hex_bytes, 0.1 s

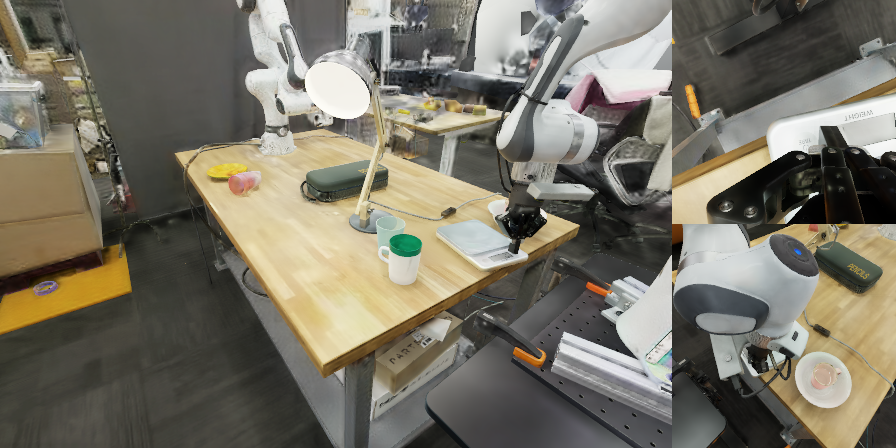R 439 466 699, -9 97 -21, -98 -12 -14, 0. Camera 508, -1 49 87, 100 2 0

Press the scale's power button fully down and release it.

7FA7FB823800800800FFD
